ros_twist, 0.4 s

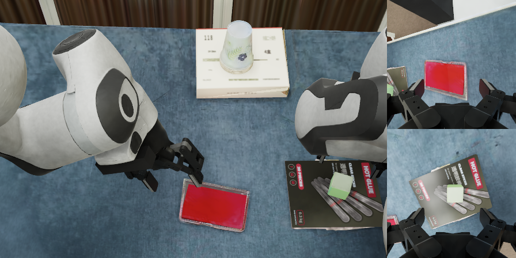R 420 -308 115, 0 0 -100, -31 -95 0, 85. L 376 -3 96, -21 -43 -88, 8 89 -45, 85. Camera -40 -57 911, 55 3 -84, 5 -100 0

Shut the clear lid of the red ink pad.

right_twist: {linear: {x: 0.000, y: 0.000, z: 0.000}, angular: {x: 0.00, y: 0.00, z: 0.00}}
right_gripper: {position: 0.085}
left_twist: {linear: {x: 0.003, y: 0.011, z: 0.012}, angular: {x: 0.00, y: 0.01, z: 0.00}}
left_gripper: {position: 0.085}
